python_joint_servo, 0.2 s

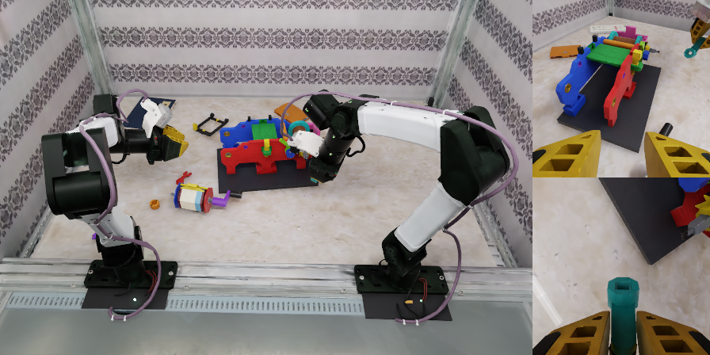R joints 40 74 56 -51 5 -28, 227 -131 121, 32 16 -93, 88 -41 23, 15. L joints 13 66 39 -30 68 54, 264 209 181, 42 -85 -32, -89 -45 2, 26. Camera -534 -14 820, 73 2 -69, 2 -100 0
right.servo_j([0.707, 1.298, 0.973, -0.884, 0.081, -0.488])
right.gripper.move(0.015)
left.servo_j([0.233, 1.158, 0.686, -0.518, 1.194, 0.941])
left.gripper.move(0.026)

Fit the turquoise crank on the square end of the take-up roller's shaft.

right.servo_j([0.670, 1.354, 1.037, -0.969, 0.006, -0.367])
right.gripper.move(0.000)
left.servo_j([0.302, 1.113, 0.656, -0.462, 1.209, 0.899])
left.gripper.move(0.027)
